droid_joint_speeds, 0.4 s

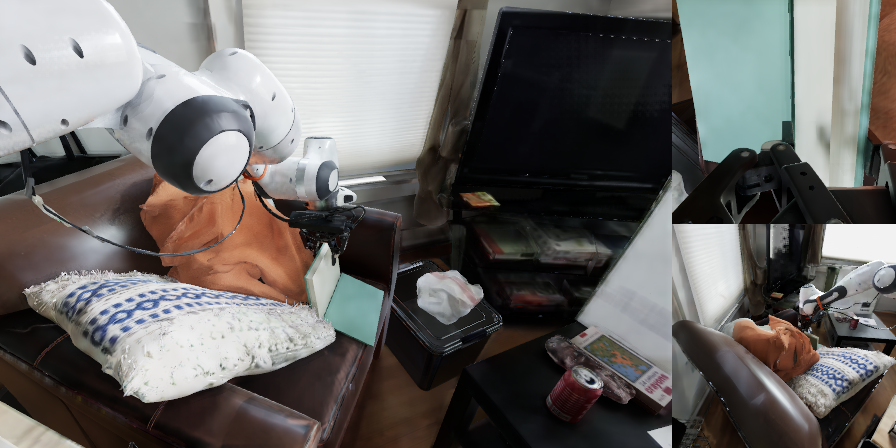R joints -18 79 19 -57 -31 129 1, 734 -110 306, -4 -9 -100, -9 99 -8, 47. Camera 35 -389 861, 81 29 -50, 37 -93 5

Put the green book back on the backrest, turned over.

[0.00, 0.01, 0.00, 0.02, 0.00, -0.02, 0.00, 0.97]
